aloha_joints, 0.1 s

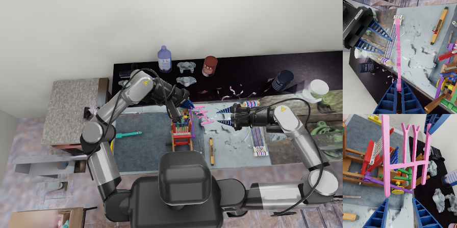R joints -79 -114 73 -105 17 -61 -22, 359 -240 261, 26 78 -57, 89 4 45, 36. L joints -105 45 -60 -69 -44 -73 27, 396 -103 316, -17 -75 -64, -26 66 -71, 6. Camera 21 -1 1133, 39 -1 -92, -6 -100 -2
[-1.824, 0.784, -1.050, -1.204, -0.775, -1.278, 0.477, 0.06, -1.373, -1.997, 1.276, -1.827, 0.298, -1.060, -0.380, 0.36]

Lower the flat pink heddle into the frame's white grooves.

[-1.911, 0.863, -1.134, -1.266, -0.763, -1.296, 0.112, 0.00, -1.286, -1.936, 1.378, -1.712, 0.210, -1.118, -0.411, 0.37]
